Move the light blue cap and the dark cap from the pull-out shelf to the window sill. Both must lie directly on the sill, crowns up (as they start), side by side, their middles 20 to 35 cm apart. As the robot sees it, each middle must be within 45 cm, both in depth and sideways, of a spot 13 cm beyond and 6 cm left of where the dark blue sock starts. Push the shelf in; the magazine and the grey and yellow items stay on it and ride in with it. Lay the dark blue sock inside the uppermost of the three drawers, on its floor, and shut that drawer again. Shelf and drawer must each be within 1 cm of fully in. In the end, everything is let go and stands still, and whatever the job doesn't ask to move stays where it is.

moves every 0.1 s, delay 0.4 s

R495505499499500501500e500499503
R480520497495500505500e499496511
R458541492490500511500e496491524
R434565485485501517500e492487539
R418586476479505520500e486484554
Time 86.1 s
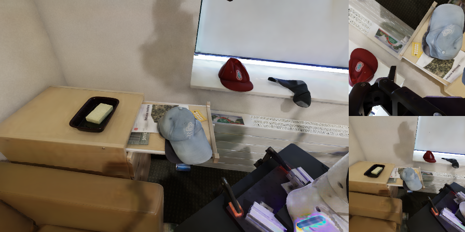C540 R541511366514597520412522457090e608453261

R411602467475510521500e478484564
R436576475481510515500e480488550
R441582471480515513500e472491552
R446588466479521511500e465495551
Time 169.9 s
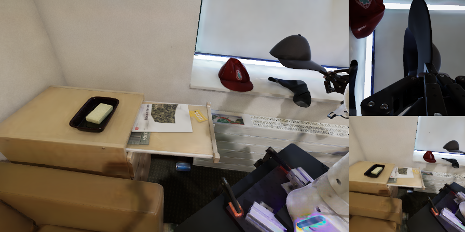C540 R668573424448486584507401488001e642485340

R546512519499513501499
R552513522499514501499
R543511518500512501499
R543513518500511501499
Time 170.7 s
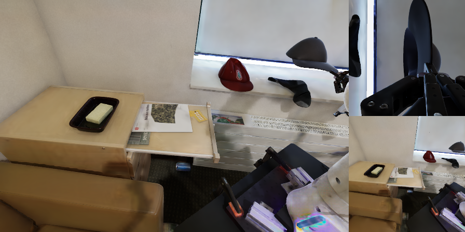C540 R689577433465487593504401488001e647492342

R546518520500512501499
R551521522499513502499
R543518518500511502499
R544519518500511502499e509530504
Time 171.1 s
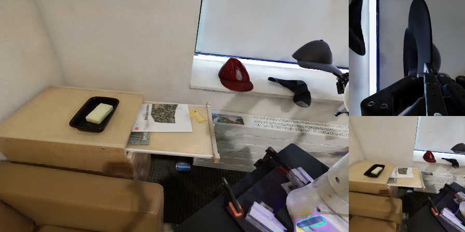C540 R699581438472488595503401488001e649497343

R547520519500511501499e509533504
R552522522499512501499
R544519518499510501499
R544522517497510501499
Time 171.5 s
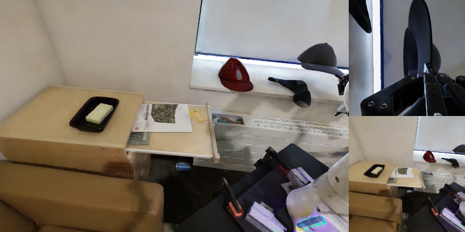C540 R709586443479489597502401489001e651504344

R546526516495511501499
R543524514495510501499
R535528510489509500499
R528533506484507500499
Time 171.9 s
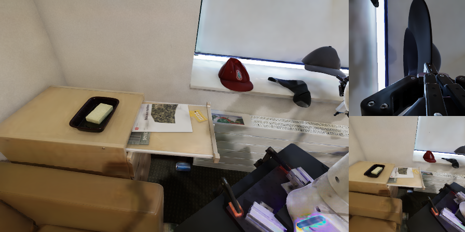C540 R718590448486490599501401490001e652511345

R522537503478506499499
R515536502476504499499
R510529501479503499499
R508525500481503499499
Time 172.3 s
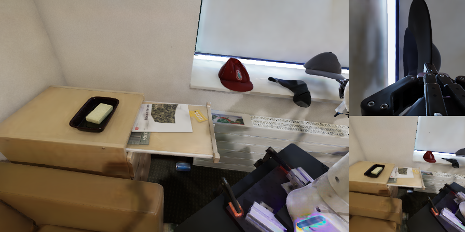C540 R725596452492496600501400496001e653517346

R509525497483503499499
R509525494484503499499
R510524493485503499499
R510523492486503499499
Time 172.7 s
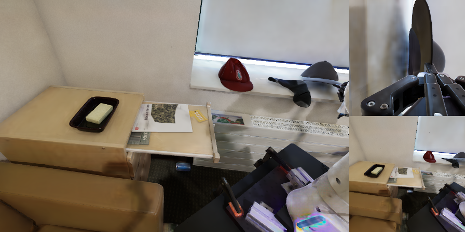C540 R729606454494516599500401516001e650518349

R509522493488504499499
R509515495491504500521
R509510496492504500520
R509509496494503500519
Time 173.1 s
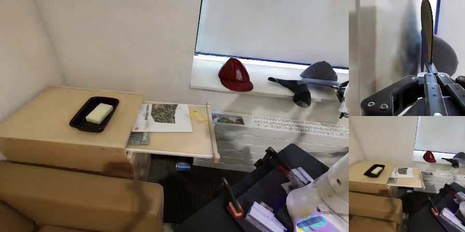C540 R729609454494526596499403526001e648518351

R510507496495503499509
R510507495496504499500
R510508494496504499500
R510508494496504500500
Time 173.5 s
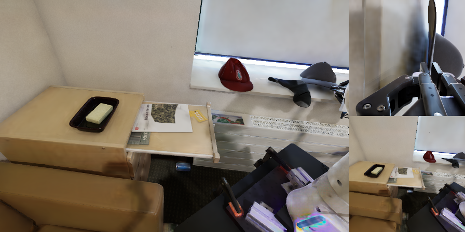C540 R728611455494532594499405532017e647518352

R510507494496504500500
R508506495497503500500
R505504497
R502502499
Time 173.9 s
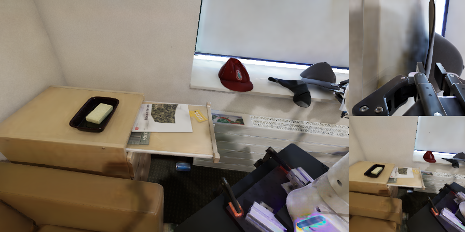C540 R729611455494533594499406533022e647517352

hold
hold
hold
hold
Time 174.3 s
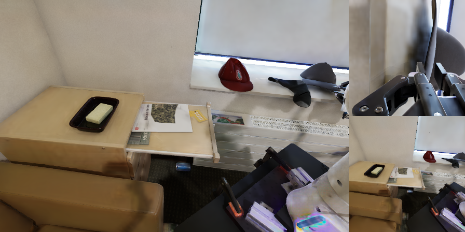C540 R731612453497536593500407536022e647518352

hold
R501500485
R501500470
R495499457501498500500
R486494449502496500500
R483489458504496500500
R472483463505494500500
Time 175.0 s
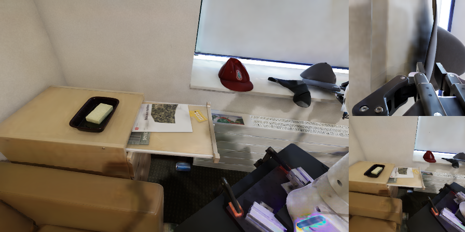C540 R732613453497537593500407537022e647517352

R461481466505492501500
R452479466506490501500
R457480471506492500500
R456479470506492500500
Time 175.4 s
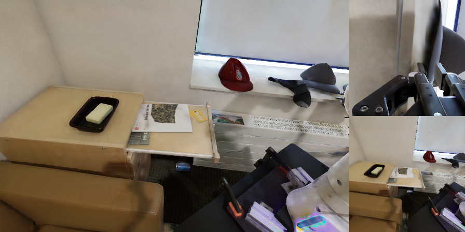C540 R731615442495538592499408538022e648514350

R454478469506492500500
R450478466506490500500
R457479471506492500500
R455478471506492500500
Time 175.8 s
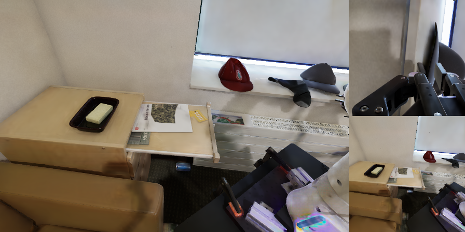C540 R723614434487536592497407536022e647508349

R453478471507492500500
R448477468507490500500
R455478473506492500500
R454478474506492500500
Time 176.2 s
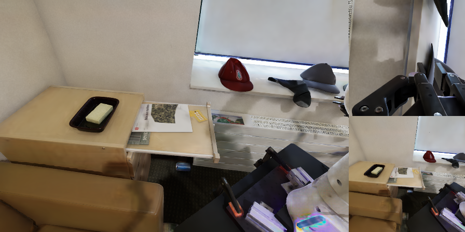C540 R713612427479535591495406534022e647502347

R451478475507491500500
R446478474507490500500
R454479479506492500500
R453479480506491500500
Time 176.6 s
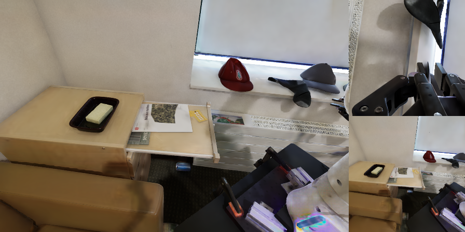C540 R703611419471533590493406532022e646498346

R449478481506490500500
R444478480507489500500
R454479484506492500500
R452480485506491500500
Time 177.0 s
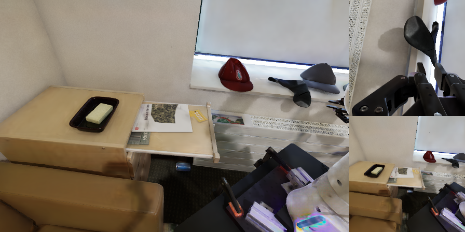C540 R692609413462531587491405530022e645494345

R449479485506490500500
R443479484506488500500
R452480487506491500500
R451480489506491500500
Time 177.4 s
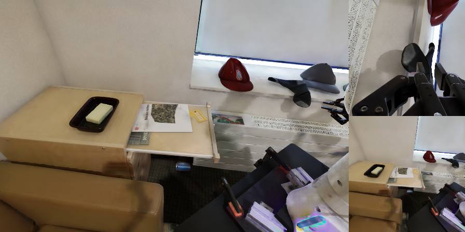C540 R682608409454530584489405528022e643492344

R448480489507490500500
R442479488507488500500
R451480491506491500500
R449480493506490500500
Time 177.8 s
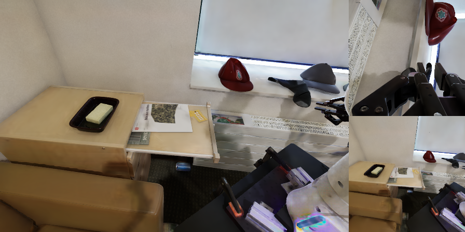C540 R670607405445530578486405526022e640489345

R446480493506489500500
R441481493506488500500
R449481494506490500500
R447482495505490501495
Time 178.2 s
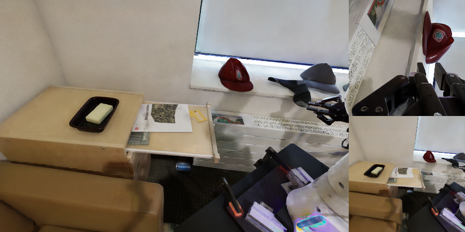C540 R658607403437529572483404524022e637487346

R445482495505489501495
R441483495505487501500
R448484496505490501500
R447484496505489500500
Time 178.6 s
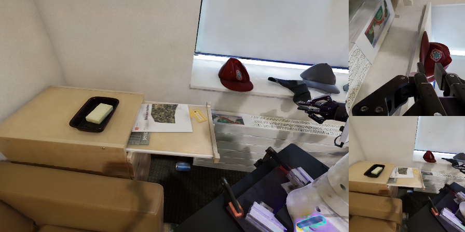C540 R647606402430529565481404522022e633485347

R445485495505489500500
R441485494505488500500
R449486494505490500500
R447486494505489500500
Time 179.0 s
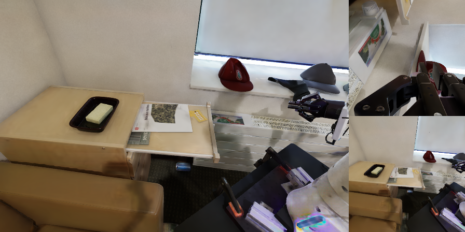C540 R633605401422529555479404520017e628483348

R446487493505489500500
R442486493505488500500
R449487493504490500500
R448487493504489500500
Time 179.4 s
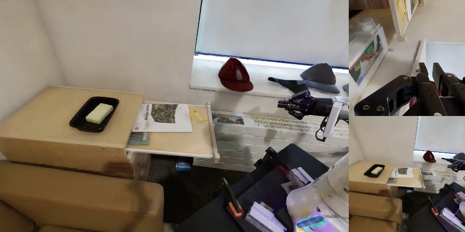C540 R621605401416529546477404517017e623481349

R446486492504488500500
R442486491504487500500
R450486491504489500500
R449486491504489501496
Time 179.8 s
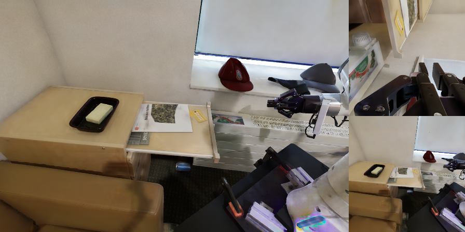C540 R608605400411529536474404515017e618480350

R448486490504489501500
R444487490504488501500
R451487490503490501500
R450492490503489501500
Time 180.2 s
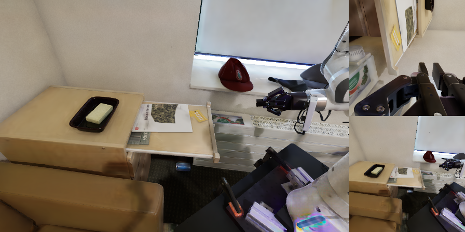C540 R596604400408530525472405511017e613478351

R450496489503488502500
R455497490502490502500
R461510491502491503500
R468522493502493503500
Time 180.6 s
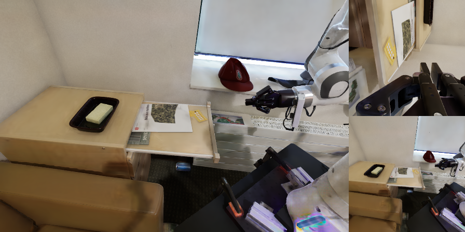C540 R583604400406530515470405507012e608478351

R478521495502495504500
R484530496503497505500
R487536498504498505500
R488532500504499506500
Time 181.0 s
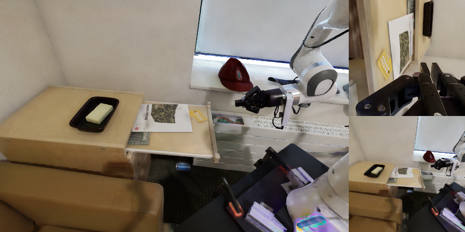C540 R572606398405530506470405505012e604479353

R488535502504500507500
R488537504505501508500
R489531505505502508500
R489533505505502509500
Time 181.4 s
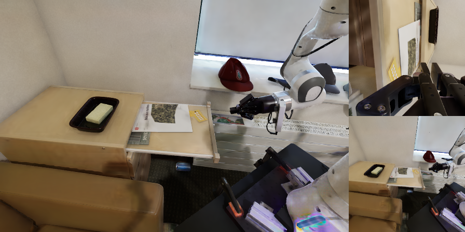C540 R570616396405531501470405505012e603486358

R488535506505502509500
R488528507505502509500
R485527507505502509500
R482525507505502509500
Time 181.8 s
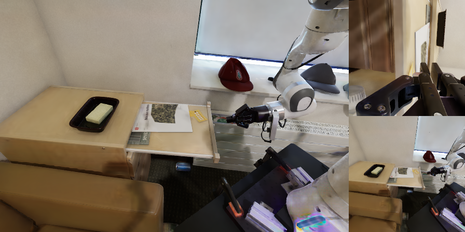C540 R569629395404530499470405505012e604497364

R475514508505503509500
R470504509505503508500
R466495509505503507500
R465490509505503506500
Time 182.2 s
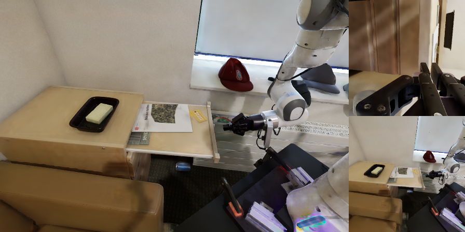C540 R568641395404528498472404505012e605509367

R464489508504503505500
R462491506504502504500
R454492505504502503500
R446493505504502503500
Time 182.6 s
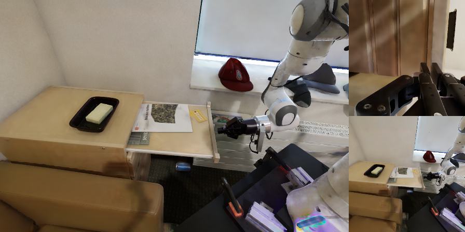C540 R562646396403524499476403504012e605515369

R448492504503503504500
R443492503503503505500
R442492502503503506500
R440492503503503506500
